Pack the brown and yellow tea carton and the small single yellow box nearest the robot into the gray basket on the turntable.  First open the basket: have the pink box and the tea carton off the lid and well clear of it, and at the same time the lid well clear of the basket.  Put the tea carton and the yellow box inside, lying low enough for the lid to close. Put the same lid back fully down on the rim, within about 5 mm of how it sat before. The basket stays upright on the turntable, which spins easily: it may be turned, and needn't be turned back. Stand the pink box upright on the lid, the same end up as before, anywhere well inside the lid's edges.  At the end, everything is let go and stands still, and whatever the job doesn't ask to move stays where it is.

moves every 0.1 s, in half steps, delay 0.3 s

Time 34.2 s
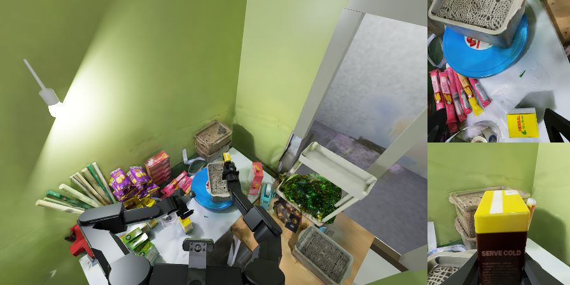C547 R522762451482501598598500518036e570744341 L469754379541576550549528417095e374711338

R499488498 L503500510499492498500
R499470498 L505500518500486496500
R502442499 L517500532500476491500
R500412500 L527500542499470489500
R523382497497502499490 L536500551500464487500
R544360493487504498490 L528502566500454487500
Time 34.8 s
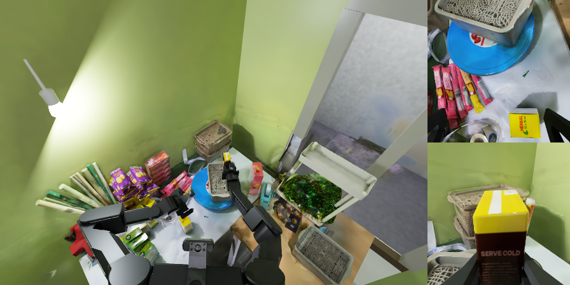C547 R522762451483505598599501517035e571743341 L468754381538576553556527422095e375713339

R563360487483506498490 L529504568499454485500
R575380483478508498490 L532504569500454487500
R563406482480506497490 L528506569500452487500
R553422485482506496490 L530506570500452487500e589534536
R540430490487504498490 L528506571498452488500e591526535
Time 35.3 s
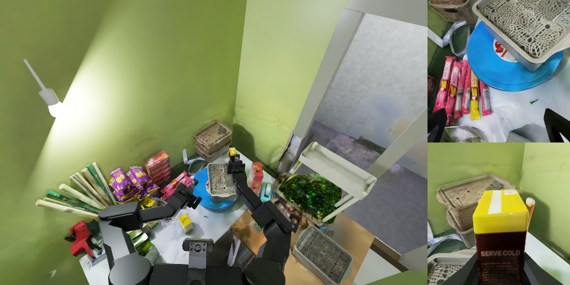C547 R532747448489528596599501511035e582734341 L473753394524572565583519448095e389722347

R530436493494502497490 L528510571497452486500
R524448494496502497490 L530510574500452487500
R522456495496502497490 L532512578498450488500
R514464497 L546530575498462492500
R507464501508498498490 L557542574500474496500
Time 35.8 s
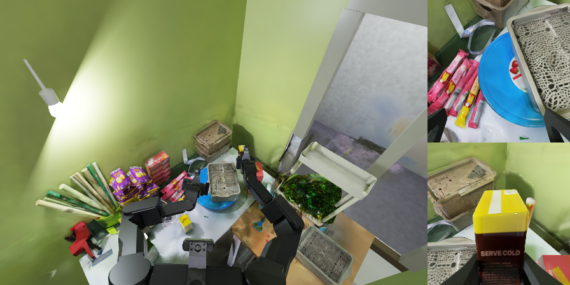C547 R544738444495547588600501505035e590724341 L479755409504570571599506488095e410728355

R503468501508498498490 L545552551496484497500
R504472500506500499490 L534558530493490499500
R504472500506500499490 L522546520496494500500
R503472501506498499490 L516532521
R503476501 L516518509
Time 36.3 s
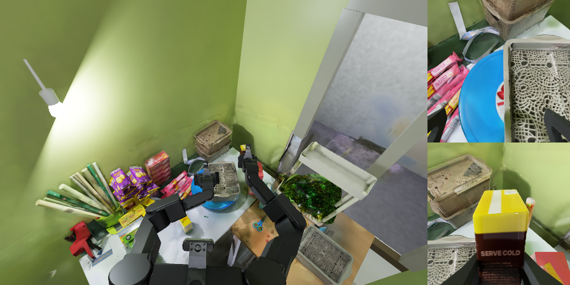C547 R546736444496549587600501504035e591722341 L490761424493569572599500510095e432733357

R503484501 L512512501
R500494500 L504506500
L504504500
L504504500
L505504502
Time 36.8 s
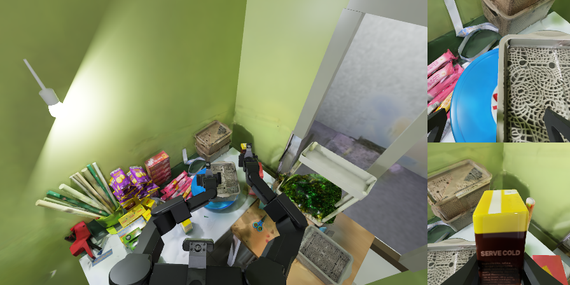C547 R546733444496547588600500504036e592721341 L492766427491569571599500512095e437736356

L506504499
L504500500
hold
hold
hold
L503512505500502500461
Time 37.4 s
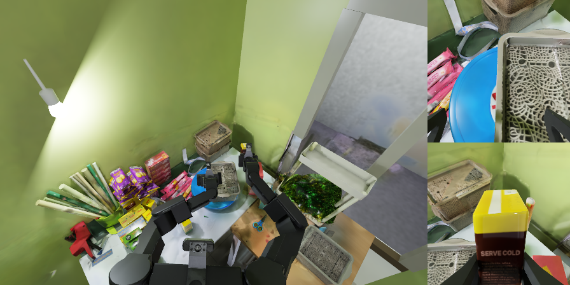C547 R546733444496547588600500504036e592721341 L493766427491570571599500513095e438736356

L504522512500502500461
L502540512497500499474
L503548514496502502495
L498544510
L495536507
L497528504
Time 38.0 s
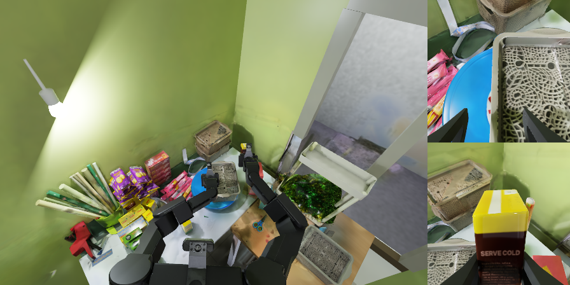C547 R546733444496547588600500504036e592721341 L494771430493570571599500510054e440738355

L497526499
L501520497
L499516498
L500508500
L500504500
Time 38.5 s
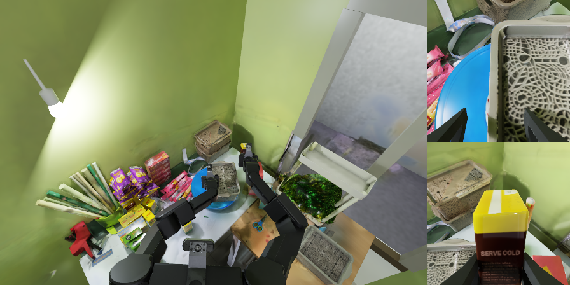C547 R546733444496547588600500504036e592721341 L494778432492570571599501511055e442741353

hold
hold
L501500497499500498460
L501502497499500498460
L502500499500502500460
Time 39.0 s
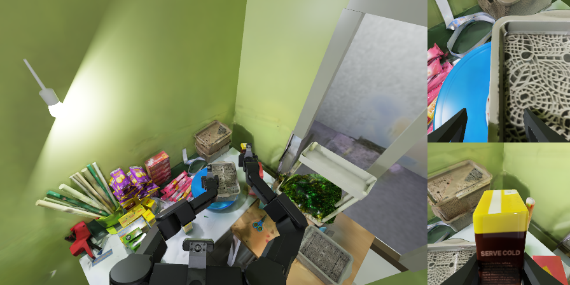C547 R546733444496547588600500504036e592721341 L494779432492570571599501511055e442741353

L502500499500502500478
L500500500502500499488
L500500500500500500488
L499502498500500500488
L498496501
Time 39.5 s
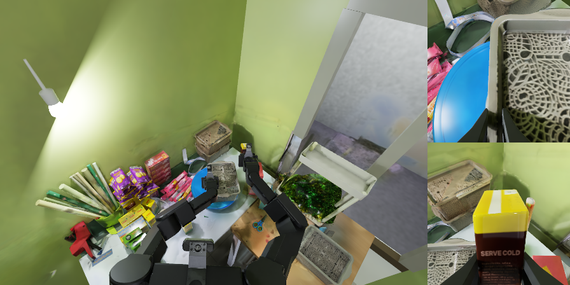C547 R546733444496547588600500504036e592721341 L494779432492570571599500511013e442741353

L499494503
L497490506
L495484512
L495476512
L495472507
L497460506
L499450507
L495430507505502502490
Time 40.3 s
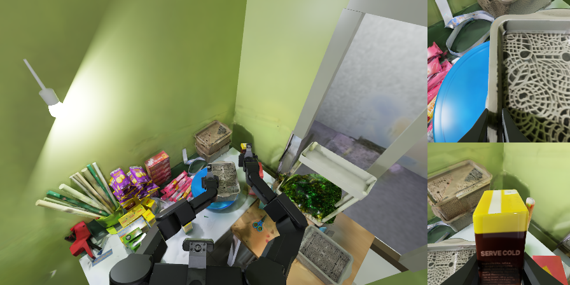C547 R546733444496547588600500504036e592721341 L494779431492572569599500511013e442741353

L491418505507502501490
L454402499510502502490
L421396492507502501490
L390394493510502502490
L383396489512500501490
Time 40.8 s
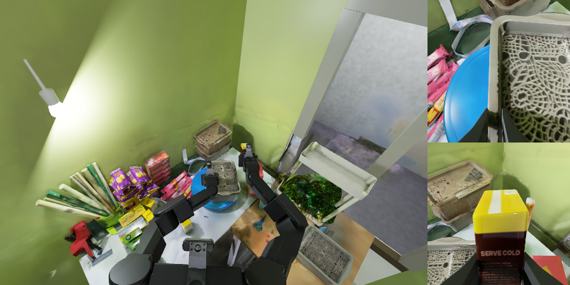C547 R546733444496547588600500504036e592721341 L493769429492574567599500511012e437735356

R491508496493500499490 L390400481509502500490
R482518491486500499490 L394404479509502500490
R463532486478496498490 L386406481509498500490
R447544481470494498490 L382412479506494499490
R426560476461494498490 L380416478506492499490e394430466
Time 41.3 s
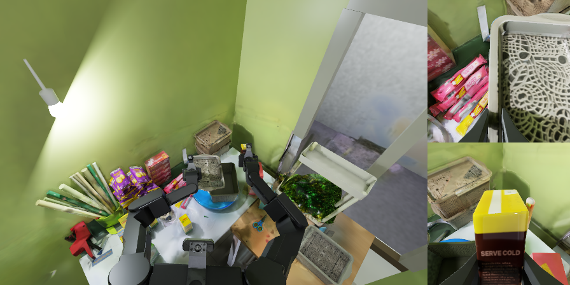C547 R546734443497550586600500504036e592720342 L467750425491573568599501512012e411724357

R417566476455494497490 L378414479508492498490e396426458
R425562478458494497490 L381416481511492503490
R445558482462496497490 L396432478505492502490
R464548487471500497490 L423444482504494500490
R471540493478500496490 L437446488506494499490e453450466
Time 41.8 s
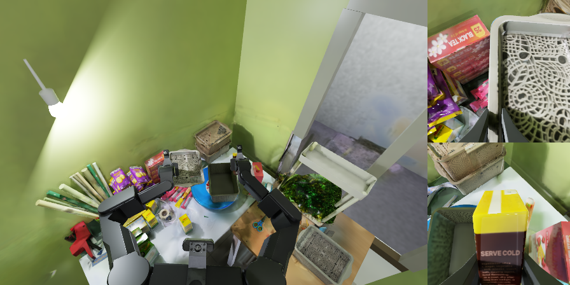C547 R533745437495574567600500508036e585718347 L437734419486573567598501519012e386711349

R471532493480498497490 L453456493506496499490e464450474
R474528493483498498490 L459456495509498504490
R483520498490500498490 L479476495
R490514498 L492484498
R493510499 L500486500
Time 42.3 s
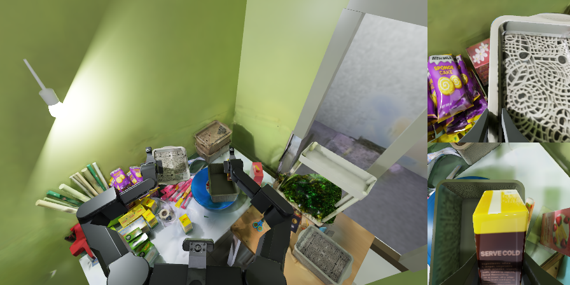C547 R526753433495587549600500509036e578717352 L420725415483572567597500524012e374702341

R493510499 L500486500
R493510499 L498486501
R493510499 L498486501
R493508499 L496488500
R495504498 L496494500
hold
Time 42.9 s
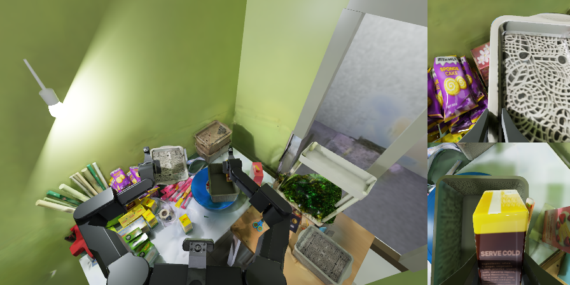C547 R525754433495588547600500509036e577716353 L419724415483572568597500524012e372701339

hold
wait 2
R500520500496500500490
R499538498491500500490
R500566496484502499490
R501586493478502498490
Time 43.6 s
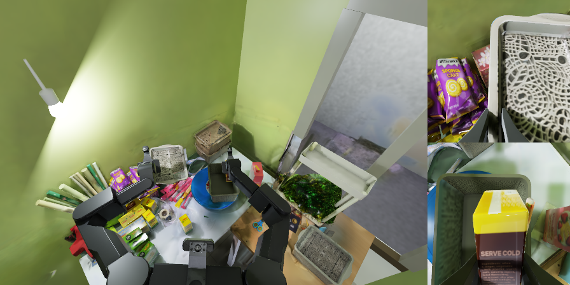C547 R524755433495588546600500510036e576717353 L418723415483571568597500524012e372700339

R502602490474504498490
R504610486471504497490
R506608486470504495490e458510511
R509602486469504496490e451504515
R514580493474502493490
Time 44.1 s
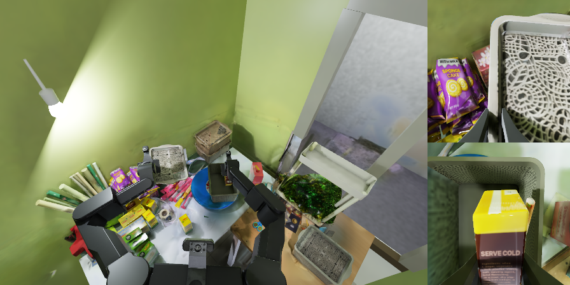C547 R523768434496594535600501509036e570718355 L418722415483571568597500524012e372700339

R513558500480506497490
R512544498485504497490
R511534499487504498490
R509524500490502498490
R506518499492502498490
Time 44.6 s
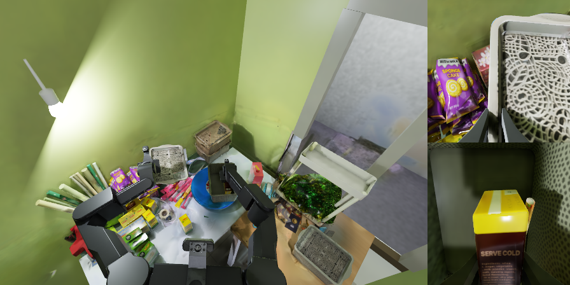C547 R523788431498599514600501509036e559720358 L418722415483571568597500524012e372700339

R504510500
R503504501
hold
hold
hold
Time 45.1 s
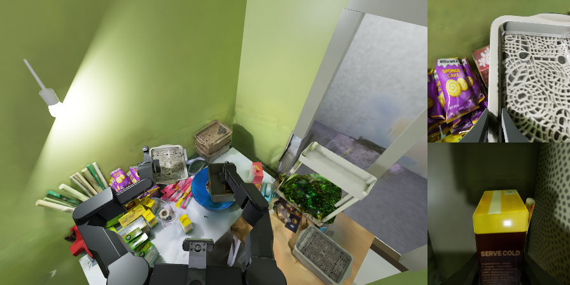C547 R524793431499600507600500508036e553720359 L418722415483571568597500524012e372700339

hold
R500500500500500500514
R500500500500500500511
R500500500500500500510
R501504497
R500510491
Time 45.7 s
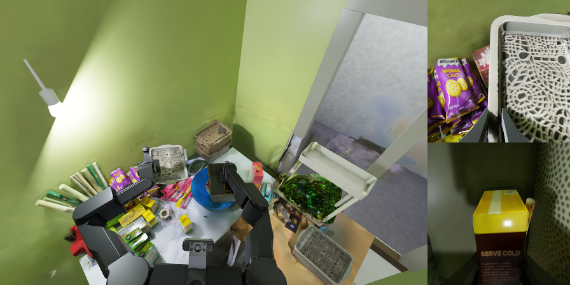C547 R524792431499600507600500508040e553720359 L418722415483571568597500524012e372700339

R500512491
R501510493
R503490494505500502500
R502472495512500501500
R504436495524498503500
R504412495533496503500
R491392478543490504500
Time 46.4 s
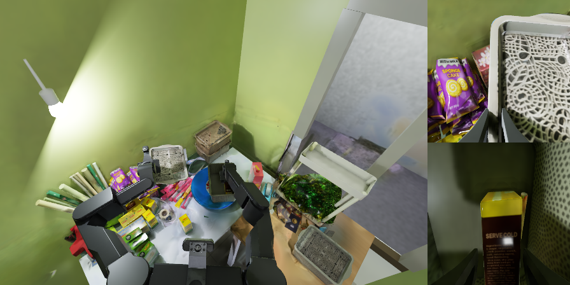C547 R523790432499599510600501506045e556719359 L418722415483571568597500524012e372700339

R475384461548490506500
R444424419546480510500
R422464387541474510500
R412500368532474510500
R411508366530474509500
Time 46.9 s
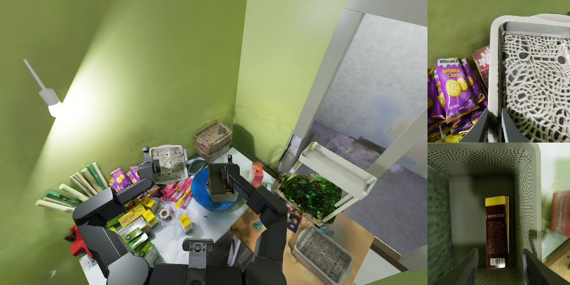C547 R524767429498591542600500506045e574721352 L418722415483571568597500524012e372700339

R418502371532474510500
R425502372530476509500
R429514370527478508500e495554464
R426520374528476510500
R427538376526474511500
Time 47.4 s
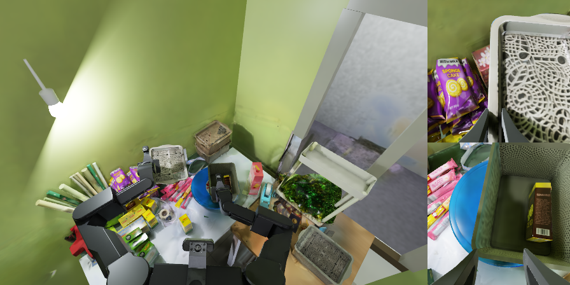C547 R505765402483572567597501523045e580735342 L418722415483571568597500524012e372700339

R429554375523476513500
R436572380521476514500
R440580387521476514500
R459582406516484509500
R468584422514486504500
